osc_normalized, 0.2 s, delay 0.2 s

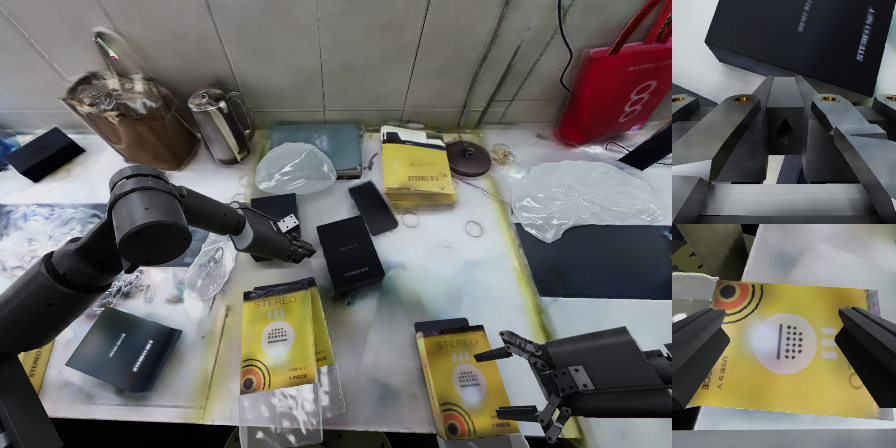R 275 -345 116, -14 66 -74, 98 21 0, 68. L 518 -12 101, 18 -43 -88, -82 -57 11, 0. Camera 288 -99 635, 49 4 -87, 4 -100 -3

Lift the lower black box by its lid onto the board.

[0.008, -0.001, -0.002, 0.000, 0.000, 0.000, -0.79, 0.000, 0.000, 0.000, 0.000, 0.000, 0.000, 1.00]
